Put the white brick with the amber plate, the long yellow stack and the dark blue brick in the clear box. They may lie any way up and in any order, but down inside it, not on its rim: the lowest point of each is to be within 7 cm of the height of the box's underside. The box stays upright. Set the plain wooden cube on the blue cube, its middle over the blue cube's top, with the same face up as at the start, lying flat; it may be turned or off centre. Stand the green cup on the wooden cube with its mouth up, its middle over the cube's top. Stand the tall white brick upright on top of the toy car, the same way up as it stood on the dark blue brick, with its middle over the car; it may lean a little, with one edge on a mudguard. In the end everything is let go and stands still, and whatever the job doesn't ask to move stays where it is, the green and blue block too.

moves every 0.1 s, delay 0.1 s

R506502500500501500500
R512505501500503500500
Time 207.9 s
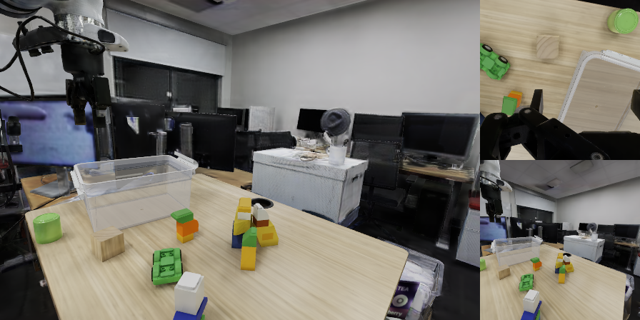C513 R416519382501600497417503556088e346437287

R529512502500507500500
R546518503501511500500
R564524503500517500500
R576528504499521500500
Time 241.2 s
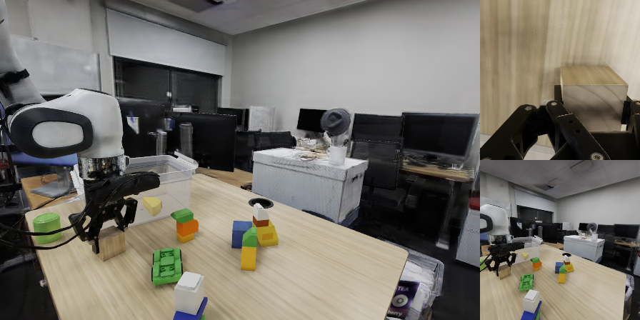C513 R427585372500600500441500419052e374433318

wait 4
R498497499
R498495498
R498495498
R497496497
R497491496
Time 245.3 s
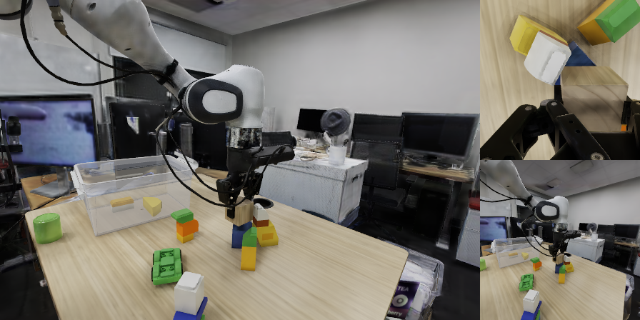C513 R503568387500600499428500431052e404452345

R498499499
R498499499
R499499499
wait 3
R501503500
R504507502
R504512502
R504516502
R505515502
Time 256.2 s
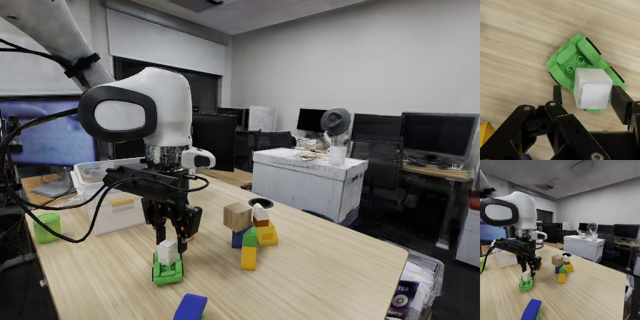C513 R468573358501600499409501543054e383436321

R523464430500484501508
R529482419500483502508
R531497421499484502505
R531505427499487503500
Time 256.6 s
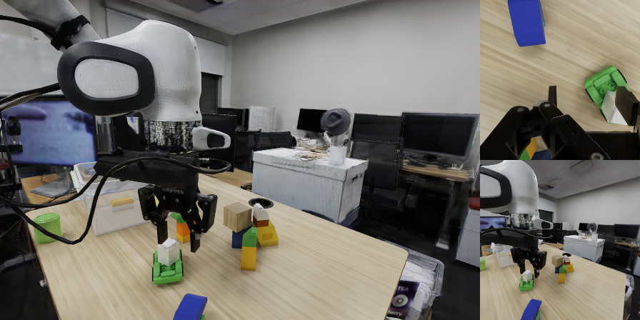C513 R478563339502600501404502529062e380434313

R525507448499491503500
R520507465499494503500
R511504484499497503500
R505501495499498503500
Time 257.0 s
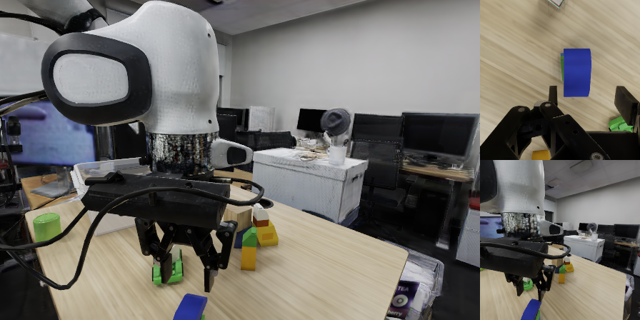C513 R485565321502600500402502520061e385435314

hold
R498497501
R497496502
R496496502
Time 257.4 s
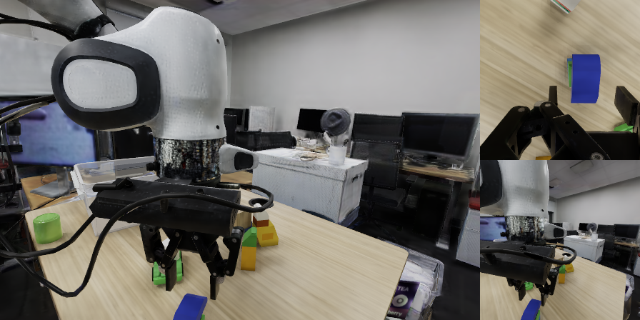C513 R487566320502600499402502519061e387436316

R497496502
R497497502
R498497501
R498498501
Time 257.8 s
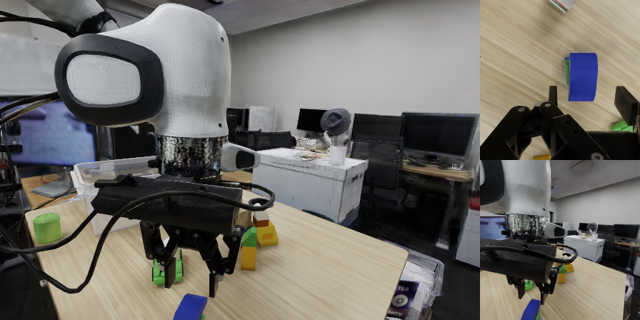C513 R487565320500600499402500519061e387436316

R499499500
hold
hold
hold
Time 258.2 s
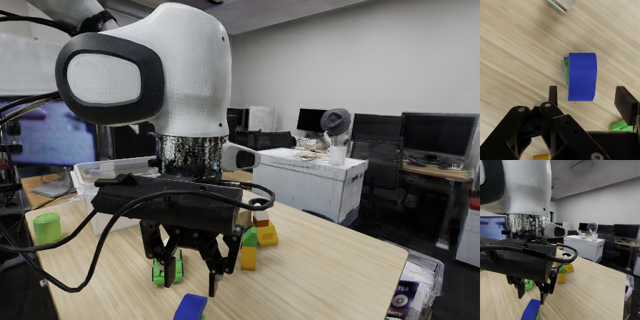C513 R486565321499600500402500519061e387436316

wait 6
R499508501
R500515501
R500527501
R502538500
R505539499
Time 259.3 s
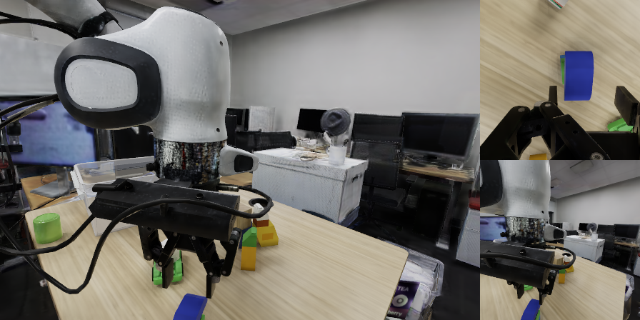C513 R485567321498600502402498519061e388436316

R506536498498500498500
R507526498497500497500
R507517497498500497500
R507510497498500497460
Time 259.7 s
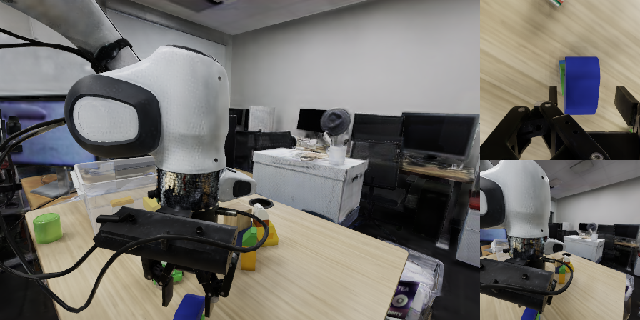C513 R485575322498600501402497519061e392438321

R506507498499500497460
R504506497499500497460
R503506497499500498460
R501506497499500498463
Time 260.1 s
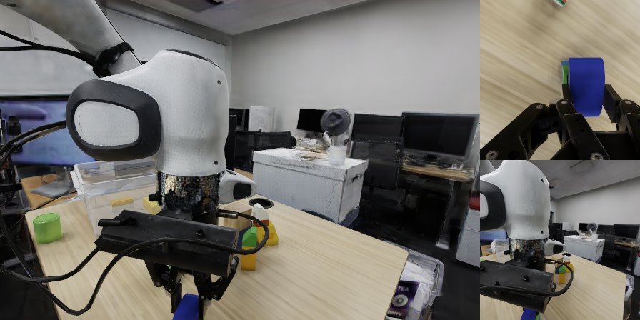C513 R486576322499600501402498519035e393439321

R501506497499500499468
R501498497499500499468
R501490498499500499468
R494472506499504499490
R487454515499508499490
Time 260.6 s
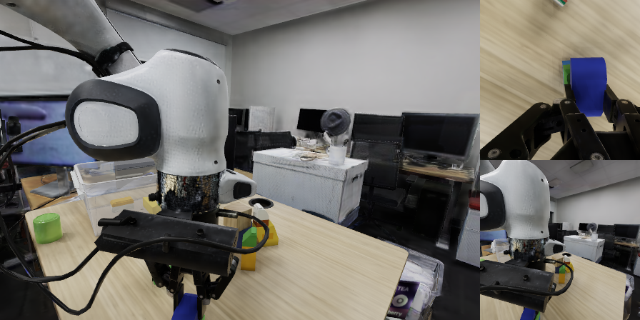C513 R486575322499600501402499519032e392438320

R472445532499516499490
R460442546500523499490
R449450555501528500490
R443458558501530500490
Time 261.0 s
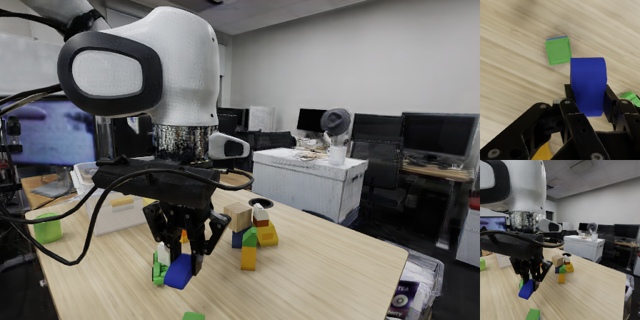C513 R481561332500600500406500534032e381434313

R442468557499532500490
R443474555498533500490
R445479554498535499490
R447483553497536499490
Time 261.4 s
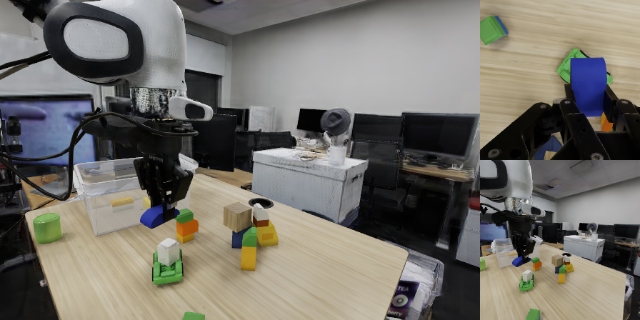C513 R465551352499600502421498561032e369432305

R449485552497537499490
R450487552497537500490
R451487553498538500490
R451488554498539501490
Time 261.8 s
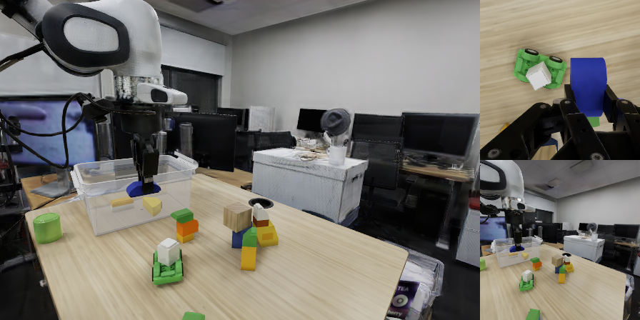C513 R450546370500600501447499585032e362432303

R453488554498540501490
R455487555498540501490
R458487556498542501490
R460487557498543501490
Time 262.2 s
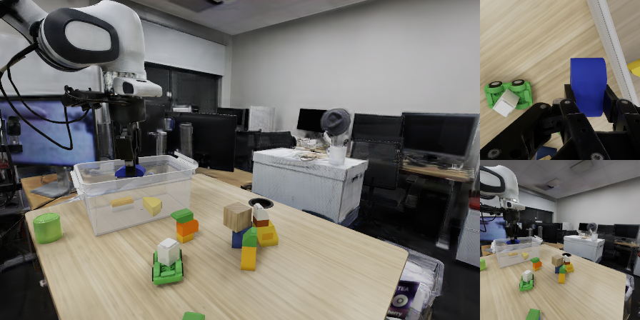C513 R435542388501600502483498599032e359432305

R463493555498545502490
R466499554498547502490
R474515546497550502490
R479528540497552503490
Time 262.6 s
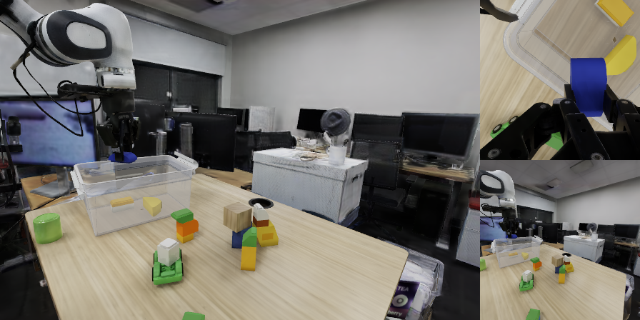C513 R423539404502600503527497596032e358432309

R489552528498548503490
R497570521499542502490
R503587513499532501490
R505597506499524501490
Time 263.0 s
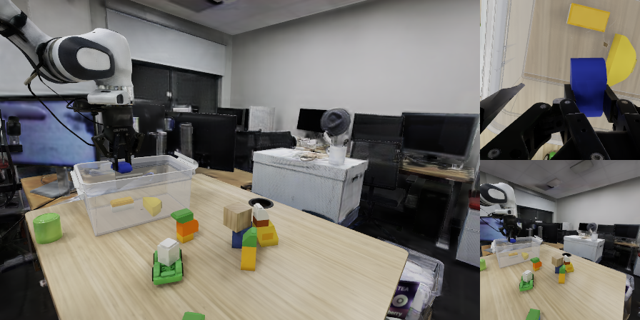C513 R417552412500600501566499575032e364433319

R505592502498515500490
R505584501498510500490
R503564503499506499490
R503547504500504499490
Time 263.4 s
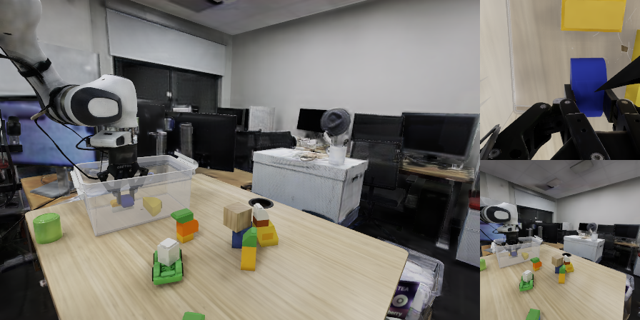C513 R418577412499600500576501564032e375436332

R503528503
R504514502
R504506502
R505503502
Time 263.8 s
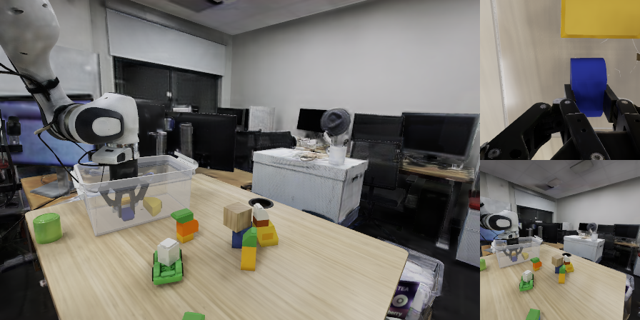C513 R417586413498600500577501563032e381439338

R504503502
R504503501
R503503501
R502503501
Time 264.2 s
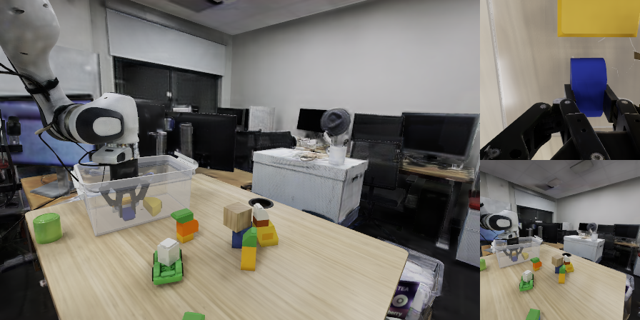C513 R418586413500600500578500563032e381439338

R501503501
R500503501
R500501502
hold
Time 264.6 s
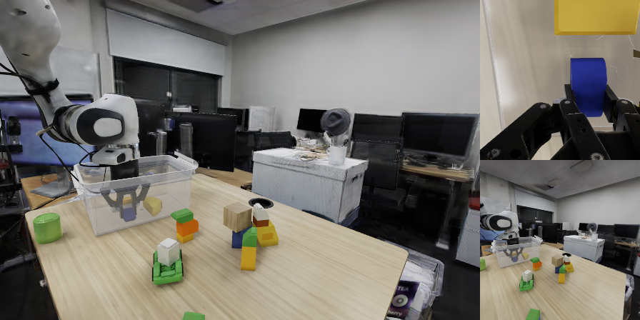C513 R419586413500600500578500562032e381439338

hold
hold
hold
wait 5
R499501499499500500522
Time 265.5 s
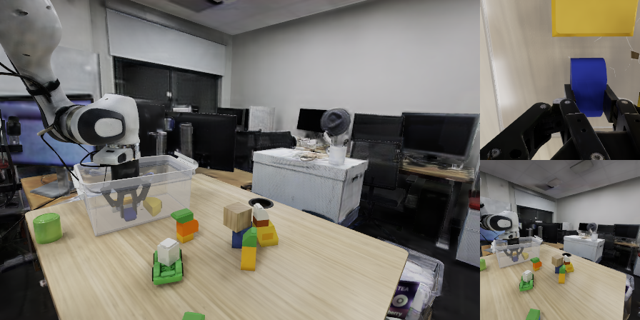C513 R419586413500600500578500562032e381440338

R499501499499500500522
R499501499499500500522
R500500499500500500514
R501490500
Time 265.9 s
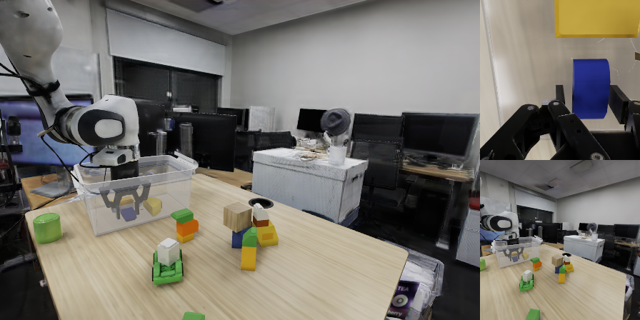C513 R418587413500600500578500562052e382440339

R501482501
R501463500
R499445497
R496423494498498500500
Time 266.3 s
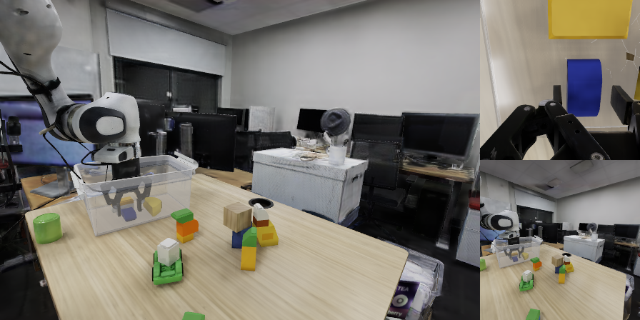C513 R419584414501600500578500562054e380439337

R492408491498496499500
R487402487496492497500
R482402484495489496500
R471413478493485494500
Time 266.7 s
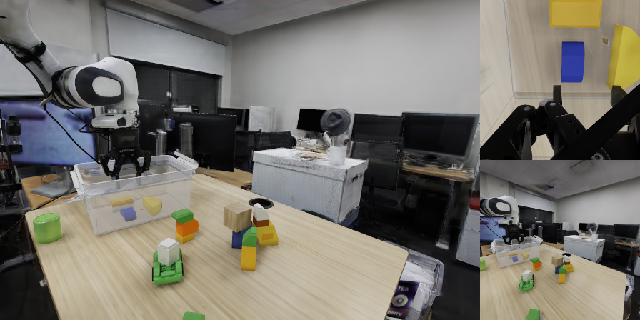C513 R419560414504600496577500564054e369434326

R465423473491481492500
R455443465489478488500
R448459459488477486500
R442479453488477485528
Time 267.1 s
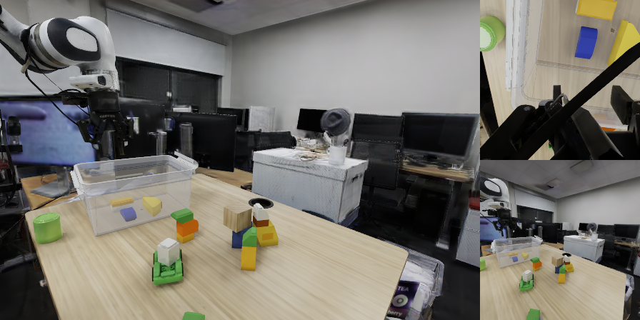C513 R410538409515598488565499576054e356433312

R440492447489477484528
R443502445489478482525
R447506445490478480515
R455516450491478477505
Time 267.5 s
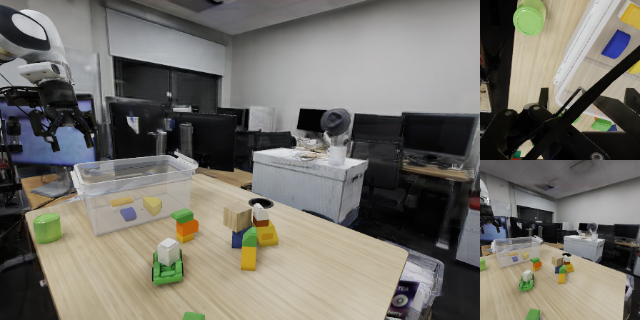C513 R391536398534592482545501589080e345435299

R463525456493478475500
R475544464494482477500
R485559473496485480500
R495567484498489488500
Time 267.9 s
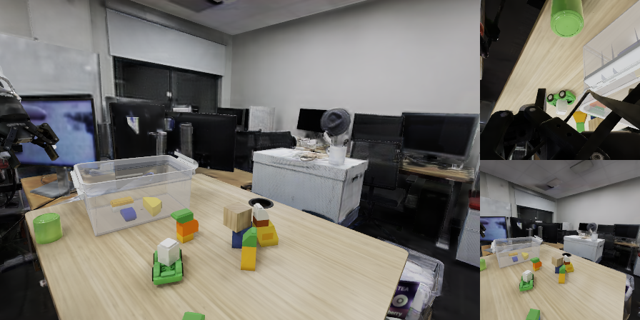C513 R378544387559579484525500597082e337439290

R501571492499493494500
R504559497499497499500
R503546499
R501529500499501503500
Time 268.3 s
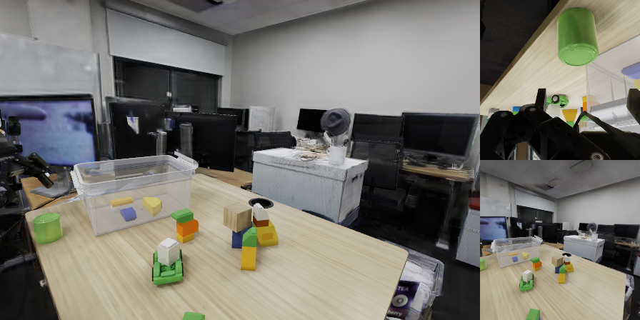C513 R378562384569571489517499599082e336438298

R500516500499501503500
R499508501
R499503503
R500501503
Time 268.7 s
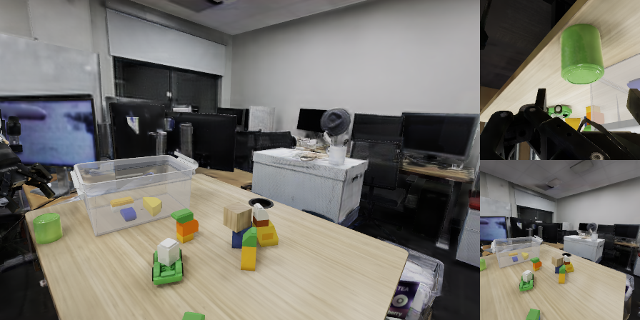C513 R378567384568572487518500598082e338436306

R501501502
hold
hold
hold
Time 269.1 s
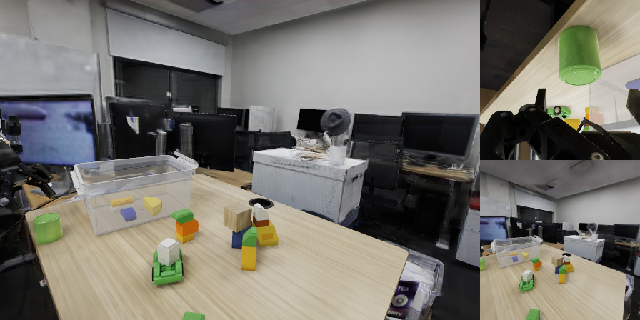C513 R378567384567573488518500598082e338436306

hold
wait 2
R503506499
R505511499
R511525498
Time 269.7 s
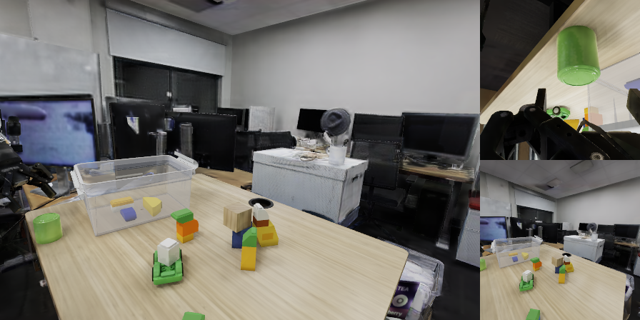C513 R378568385567573488518500598082e338436307

R515537496
R514541494
R510542493500502503500
R504534495500503503500
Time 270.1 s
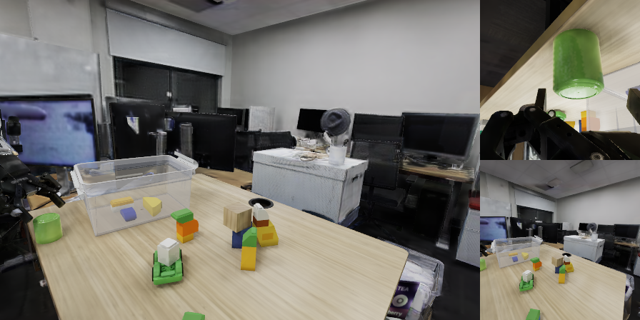C513 R384575385570571490515500599082e343435317

R500527496500503503500
R496517499501503503500
R496508501501503501500
R498501501501502499460
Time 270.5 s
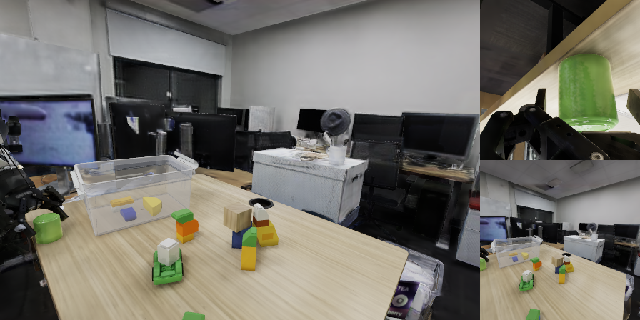C513 R385584383566574489516501599082e354435328

R499497501500502498460
R501496500500502497460
R502496499500502497460
R501498499500502498460
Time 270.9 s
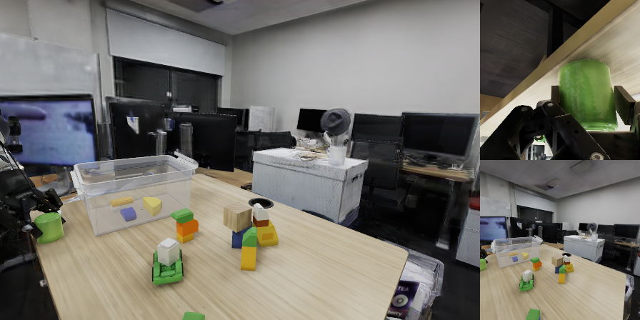C513 R384584384566574489516500599055e356435329

R501499499500501499460
R500499499500500499460e499500500
R500500500500500500460
hold
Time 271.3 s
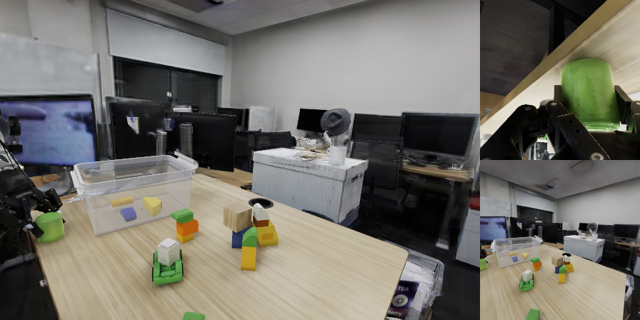C513 R384583384567573488518500598053e356435329

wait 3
R499498499
R499497498
R499497498
R499497498
R496490499
R493483499
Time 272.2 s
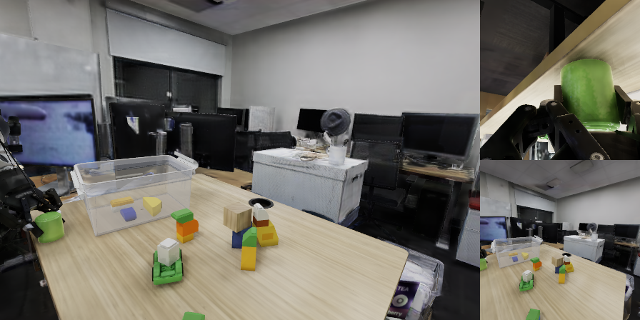C513 R384583383567573487519500598053e355435328

R488461503
R486442506502497500490
R490421508504497502490
R496406506506497504490
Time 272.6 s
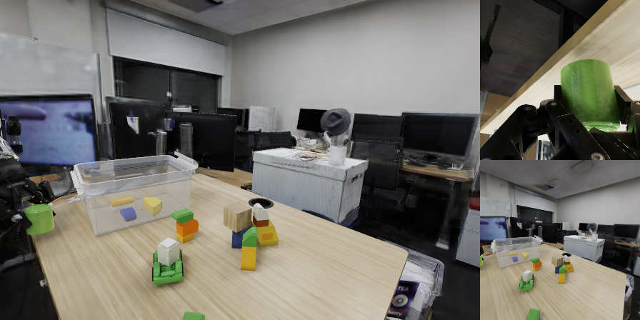C513 R379575383564575483521504598053e345435316

R506400502507498508490
R512401497507499513490
R525412490506501518490
R534423485506502521490
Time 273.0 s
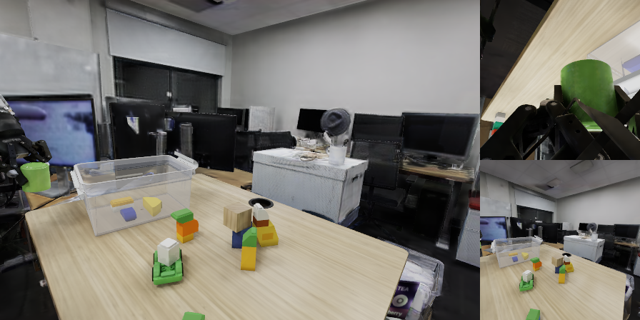C513 R380547385558580487521501598053e336440287

R547447480506504524490
R556467476506505526490
R564490473506506526490
R569506472506507525490e503494510
